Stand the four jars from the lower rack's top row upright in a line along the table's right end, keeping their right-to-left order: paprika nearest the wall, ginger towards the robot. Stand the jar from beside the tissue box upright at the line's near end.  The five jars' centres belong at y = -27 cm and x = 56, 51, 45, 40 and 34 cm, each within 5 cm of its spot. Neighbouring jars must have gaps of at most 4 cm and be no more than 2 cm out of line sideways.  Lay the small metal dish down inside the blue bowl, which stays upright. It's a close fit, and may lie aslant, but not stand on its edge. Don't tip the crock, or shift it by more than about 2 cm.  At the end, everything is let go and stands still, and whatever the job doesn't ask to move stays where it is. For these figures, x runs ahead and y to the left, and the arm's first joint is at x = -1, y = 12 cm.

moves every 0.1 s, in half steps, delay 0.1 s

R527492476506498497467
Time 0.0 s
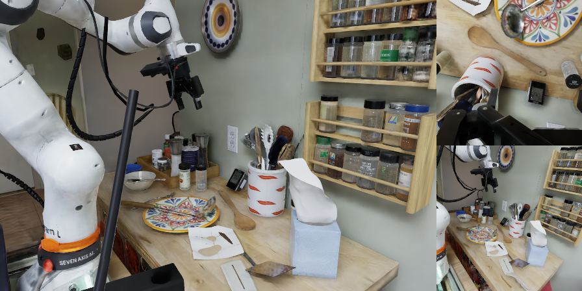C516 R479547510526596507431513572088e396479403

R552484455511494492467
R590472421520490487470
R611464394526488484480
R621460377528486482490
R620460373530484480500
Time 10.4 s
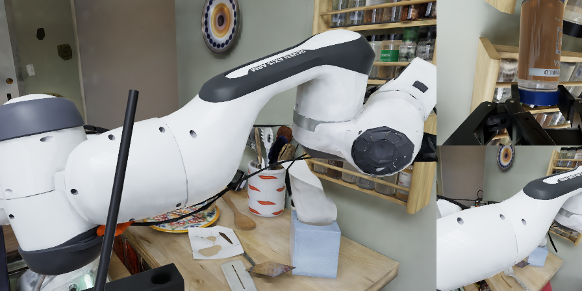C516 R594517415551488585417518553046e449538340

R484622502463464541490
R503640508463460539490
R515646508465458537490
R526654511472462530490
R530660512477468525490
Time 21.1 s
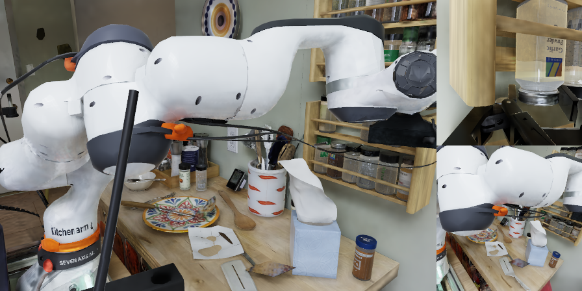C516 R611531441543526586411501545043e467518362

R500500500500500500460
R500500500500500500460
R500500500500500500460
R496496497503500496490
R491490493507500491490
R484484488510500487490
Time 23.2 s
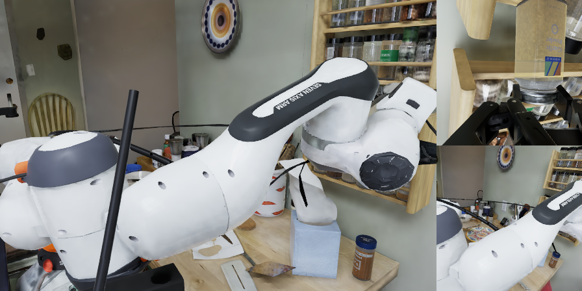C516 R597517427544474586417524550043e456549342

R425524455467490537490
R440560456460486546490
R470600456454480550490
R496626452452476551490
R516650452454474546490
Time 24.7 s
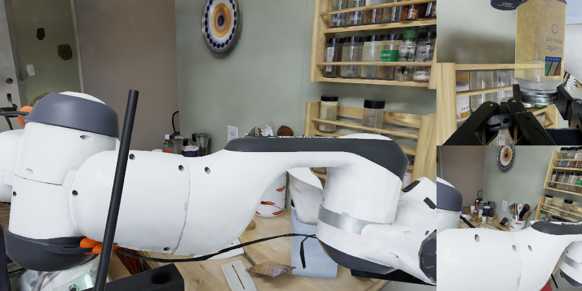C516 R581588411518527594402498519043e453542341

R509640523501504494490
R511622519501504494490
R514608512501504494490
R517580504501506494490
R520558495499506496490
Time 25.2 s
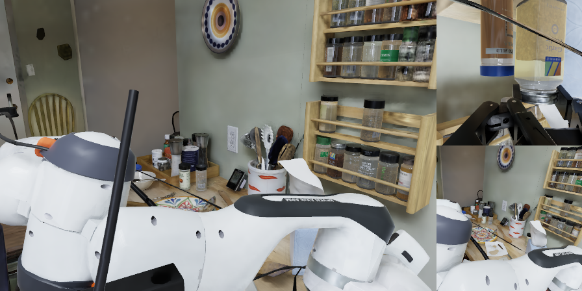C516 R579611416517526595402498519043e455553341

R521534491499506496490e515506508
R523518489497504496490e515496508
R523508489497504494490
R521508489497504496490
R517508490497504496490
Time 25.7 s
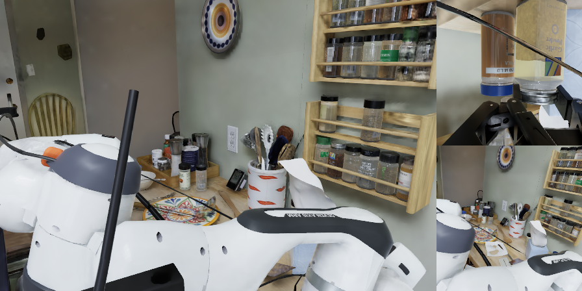C516 R580615416518526595402498519043e456556341

R517508490497504496490
R515508490
R511508492
R507508495
R503508496
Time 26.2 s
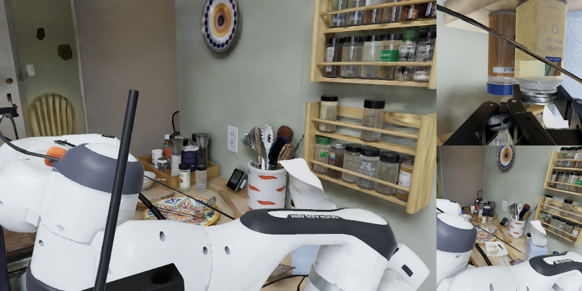C516 R582615415520525595402500520043e457556342

R502508498
R500508498
R500508498
R500508498
R498508498
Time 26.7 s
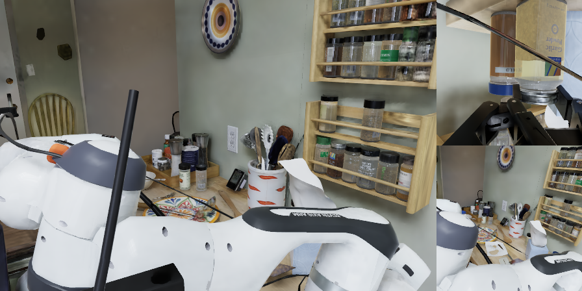C516 R582615415520526595402500521043e458555342

R498508498
R498508498
R498508498
R498512498
R498518498
R498522498
R498526498
R498526498e506496503
R498526498e506496503
R498526498
R496528501
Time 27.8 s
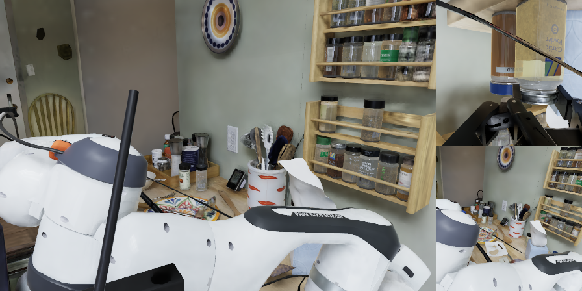C516 R583615415521525595402500521043e458554342

R496528501
R496526499
R496526499
R496526499
R496514499498500500517
R498502500498500500517
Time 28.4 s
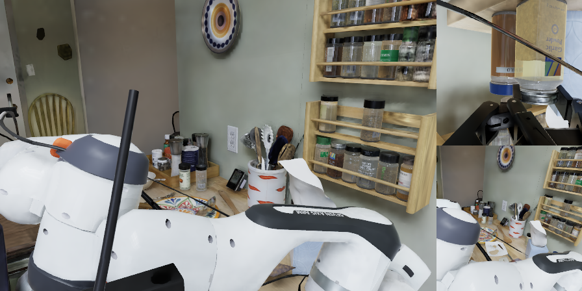C516 R583615415520525595402500521043e458553343

R498502498498500500517
R496494503498498502511
R493458491e492472497
R489430477
R490380471
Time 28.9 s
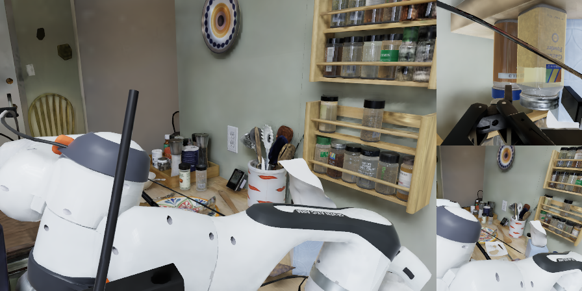C516 R583615413522528593403501522060e458550343

R488340471
R487308480506500503500
R487296490505502505500
R487296510505512505500
R487300524503520506500e429416493
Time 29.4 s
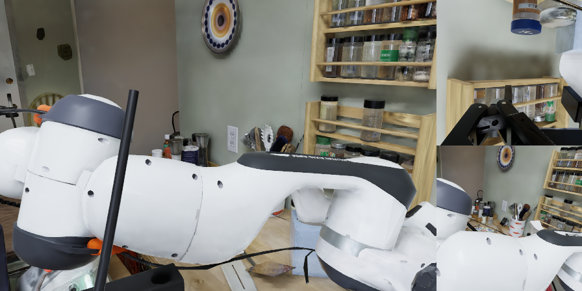C516 R588584407526527593404503527060e453537343

R491308540503532506500e419412495
R490314550503542508500
R489326570503542508500
R486338589501540508500
R485358613499530508500
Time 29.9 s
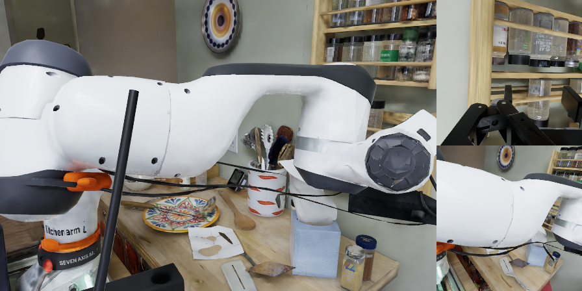C516 R593548415549525583414504550060e446521346

R487374631499522508500
R486404621499512508500
R490426604501506508500
R488456564501504508500
R488474530505502505500
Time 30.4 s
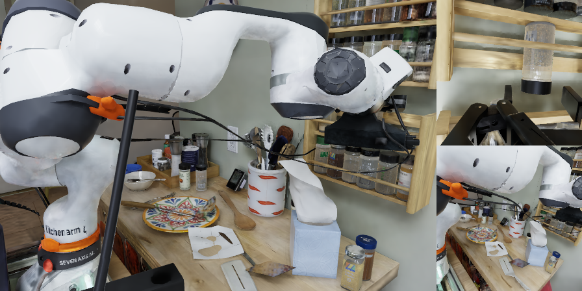C516 R594531437557529577419504558060e446508354

R485484508507500505500e490508489
R484486500508500503500
R484486500508498503500
R482486500506498503500
R482486502506498501500
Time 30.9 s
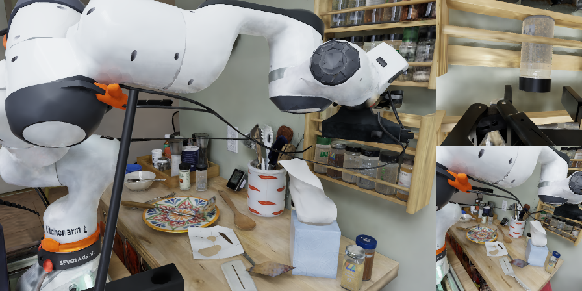C516 R594530437557529576420502559060e446506356

R482488504
R486492504
R492496503
R496500503
hold
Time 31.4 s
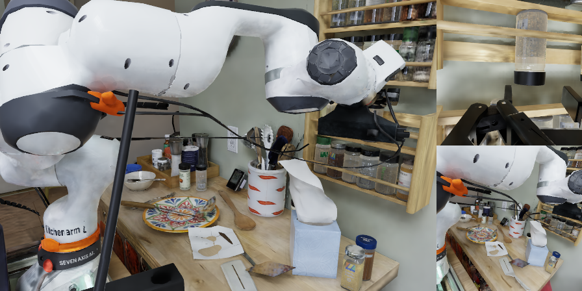C516 R592528437557527578419501559060e445508354

hold
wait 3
R519504520
R534504540
R546508556
R557510563
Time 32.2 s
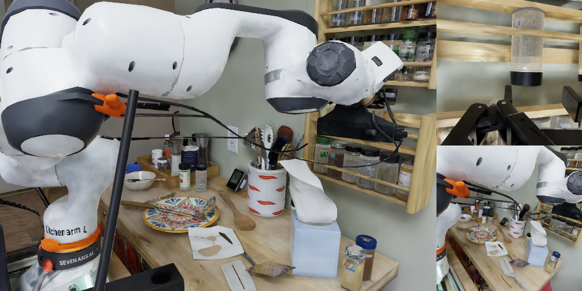C516 R593529442556527579418501558060e448509355

R557510553
R554510539
R546508524
R541508517
R533504508
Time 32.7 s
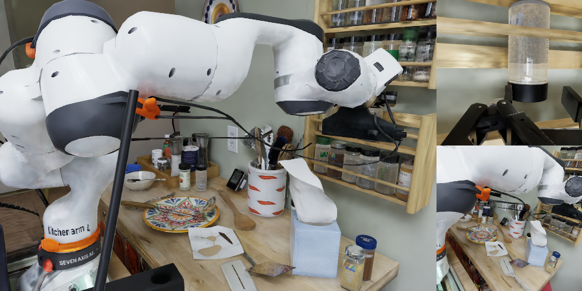C516 R599531451555526579418500557060e456510359

R527502503
R522498497
R520498495
R520498495
R518498496
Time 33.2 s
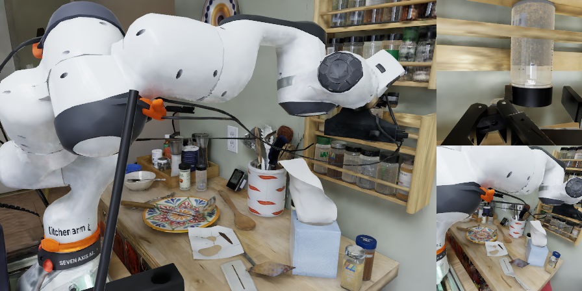C516 R600532452556526579418500558060e458510360

R516498498
R510498501
R506500501
hold
hold
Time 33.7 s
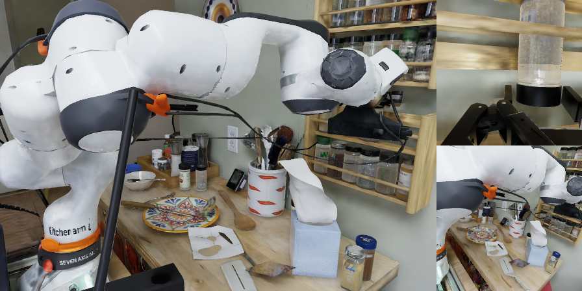C516 R602531452557528578419502559060e459509362

hold
hold
hold
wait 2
R496498501502498502460
R496498501502498502460
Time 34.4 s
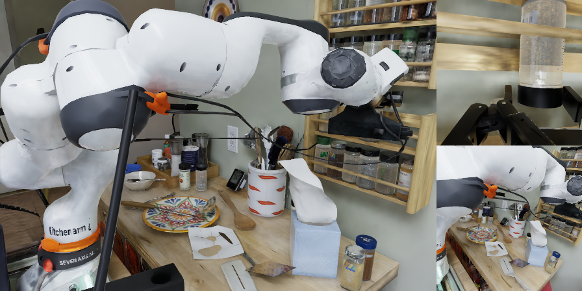C516 R602531451557528577419501559057e459509362

R496498501502498500460
R496498501502498500460
R496498501502498500460
R496498501502498500460
R494496499503498496490
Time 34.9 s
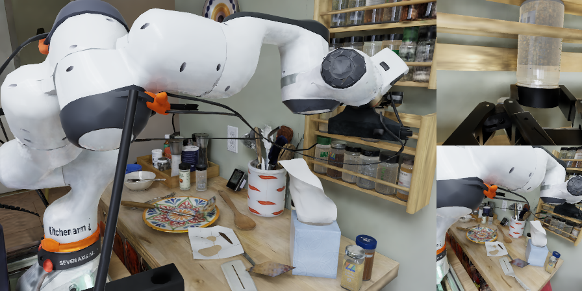C516 R602531451557528577419501559048e459509361

R492492497507498491490
R489488493510498487490
R485484494512498482490
R485482492513500480490
R485478492513500480490
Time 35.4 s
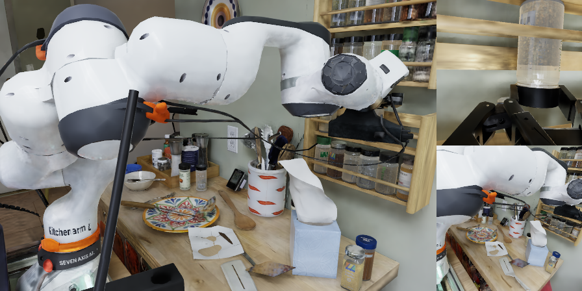C516 R601531450557523579418502558048e459513358

R483476492515500478490
R481474492517502476490
R479472491520502471490
R472472488524502467490
R470472486525502462490
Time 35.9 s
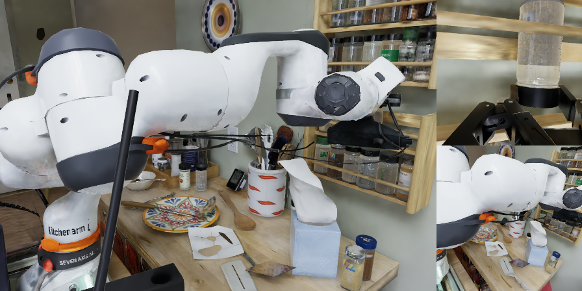C516 R599529449558510581419506558048e459525351

R467470482527502460490
R465468480529502460490
R465466478529502460490
R463458477529502460490
R458452475527504460490
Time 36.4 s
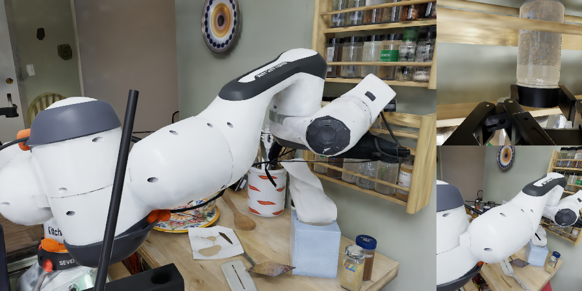C516 R596527446557489581420513558048e459545344

R447438467519504473490
R436428460510504485490
R418442444494504503490
R402462432480502517490e367368455
R413500419467490529490e352324467
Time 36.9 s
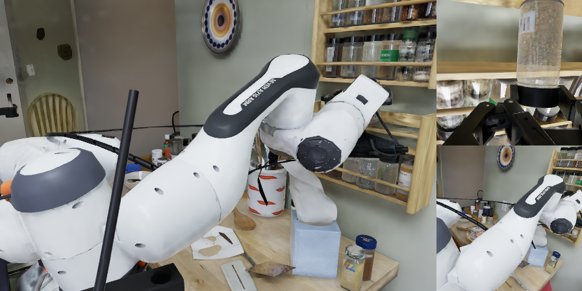C516 R587517437557477579421514560048e451552340

R431534408458480536490
R468564395453472539490
R499582389453468541490
R521596386453464539490
R531604387454462534490
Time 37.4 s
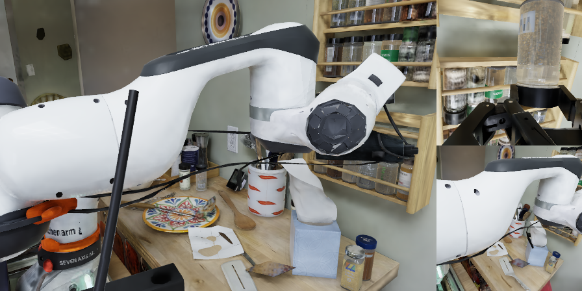C516 R576524416541503591409509541048e434532337

R528626406460466530490
R522644422465472525490
R510660452474480520490
R498670472480486515490
R489672491487492506490
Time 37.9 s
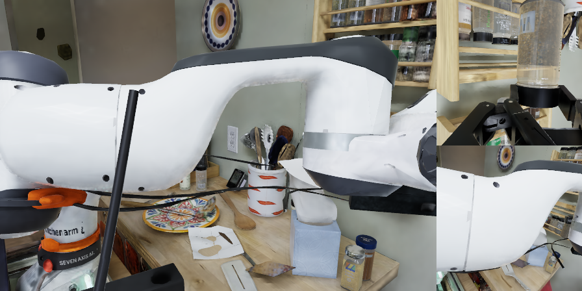C516 R576551401522525594403499523048e441529340

R480670503492496501490e499568478
R477666511e492580473
R478662517
R485654520501502494490
R489646522501502494490
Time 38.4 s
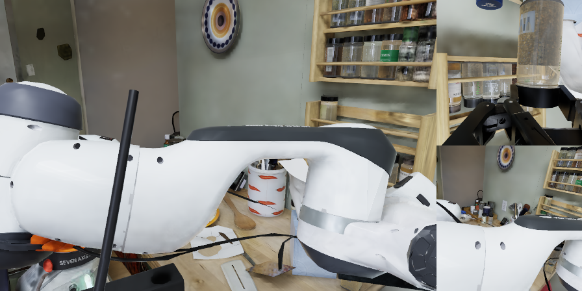C516 R571583401518529594402497520048e442539338

R495638523499504492490
R501634524499504492490
R505618524497504492490
R509604521497502494490
R512578515497502494490
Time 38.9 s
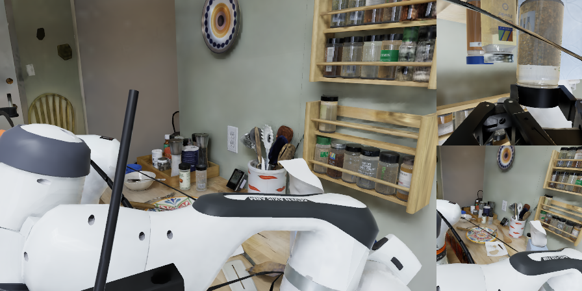C516 R568608405518528594402497520048e443549336

R515556506497504494490
R518534500497504494490e515512504
R520518495495504495490e511502505
R520510495495504495490
R518506498495504495490
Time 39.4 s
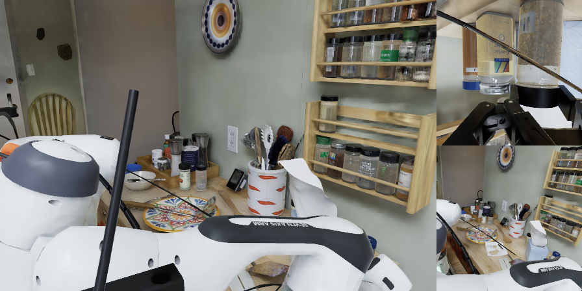C516 R568615406518527595402497520048e444553336

R518506498495504495490
R516504498496504497490
R514504500
R510504499
R506504499
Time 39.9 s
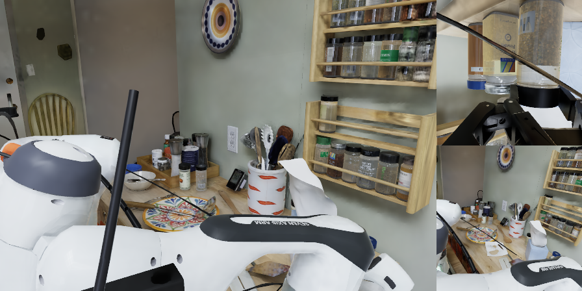C516 R570615406520528594402499521048e445553336

R502504498
R498504498
R498504498
R498504498
R498504498
R496504499
R496504499
R496504499
R496504501
R496504501
R496502501500498500514
R496502501500498500511
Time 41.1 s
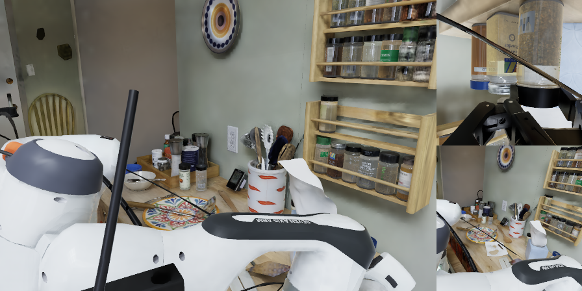C516 R571615406521528594402500522048e445553336

R496500501500498500511
R498496500
R498464488e496472501
R497436474e488460500
R498388468
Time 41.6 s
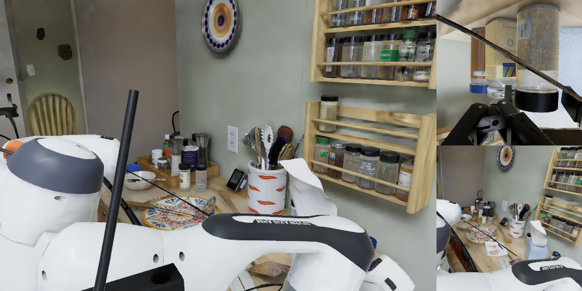C516 R570615404521530593402499522059e445550336

R496348466
R499316474504500499500
R500302484504504501500
R500300500504512503500
R500304514505520505500
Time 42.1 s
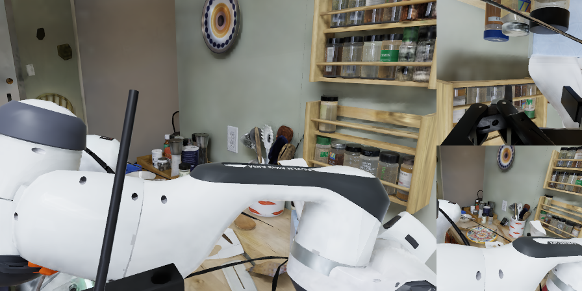C516 R574585398524529593403503524059e440538337

R499308524505530505500e424428504
R502314530504540503500e416428507
R498318547504546503500
R496324559506548503500
R488348590504544503500
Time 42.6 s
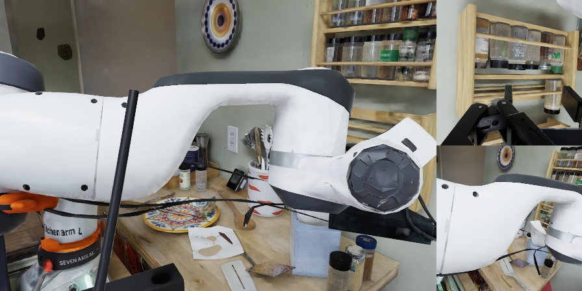C516 R578550403545526585411503546059e432524340

R483370617503538506500
R477408646503530506500
R473434663503522506500
R470462671503516506500
R471476675503510504500
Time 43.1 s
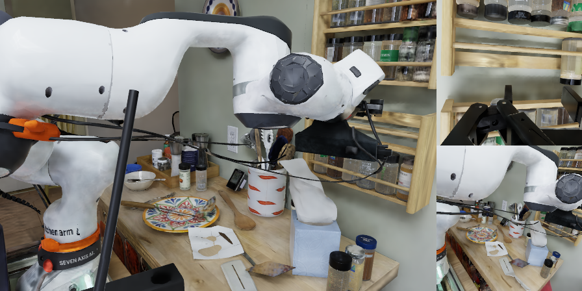C516 R577531430560526576421503561059e430511347

R471484673503506504500
R472486671504504503500
R475486643504504503500
R479484616506504503500
R485484567506504503500
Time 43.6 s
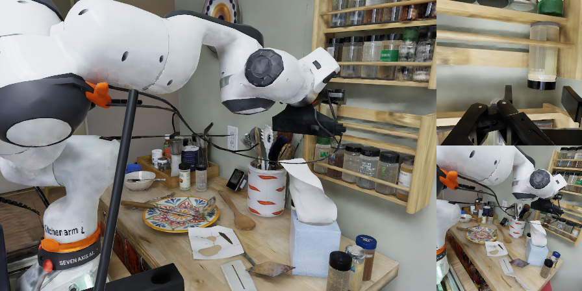C516 R573531462561528575422503562059e440505355

R490482528506504503500
R492482503506502503500
R493482493508502501500
R493480493508502501500
R491480493508502501500
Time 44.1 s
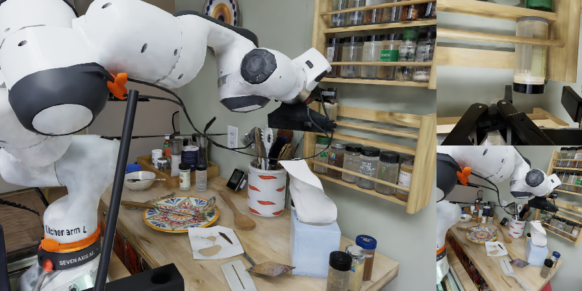C516 R573531466561528574422504563059e443503358

R491482495508502501500
R490484499506500501500
R490490501
R492498503
R494502503
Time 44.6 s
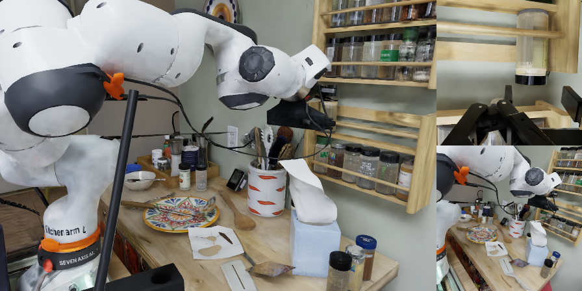C516 R572528465562526574423501564059e443503357

R496504503
hold
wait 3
R518500518
R535502536
R547504552
